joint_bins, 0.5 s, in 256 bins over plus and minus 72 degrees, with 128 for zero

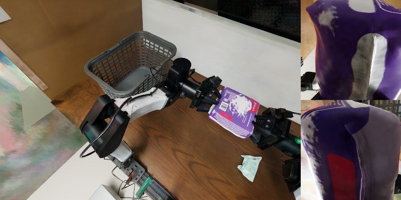R joints 9 84 58 29 -82 95, 307 -30 353, -1 100 0, -2 0 -100, 29. L joints -7 83 56 32 84 -97, 304 43 351, -1 -100 0, 4 -1 100, 37. Camera -30 69 755, 44 36 -83, 63 -78 0

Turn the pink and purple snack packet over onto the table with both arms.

128 128 128 128 128 128 43 128 128 129 126 128 129 200
